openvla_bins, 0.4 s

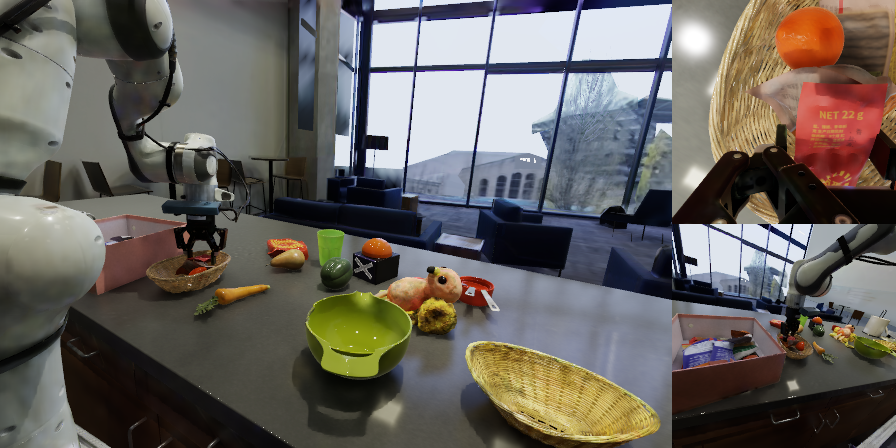R -378 106 921, -4 99 14, -100 -3 -4, 61. Camera 382, 4 -97 -23

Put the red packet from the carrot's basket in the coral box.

128 128 128 128 128 128 156
